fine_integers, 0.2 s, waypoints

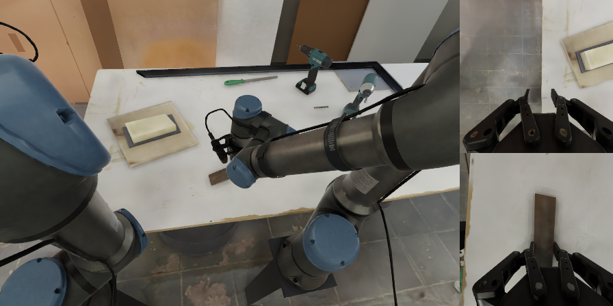R 347 -172 18, 0 -1 -100, 96 29 0, 45. L 449 433 206, 17 0 -99, 0 -100 0, 50. Camera -116 7 748, 58 -18 -79, -18 -98 9
34750,-17151,1771,18717,25212,-93,4483,44946,43288,20581,31293,3,2682,5002

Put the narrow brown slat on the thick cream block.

36276,-15071,5590,18690,25220,-14,477,44947,43271,20569,31289,6,2651,5034
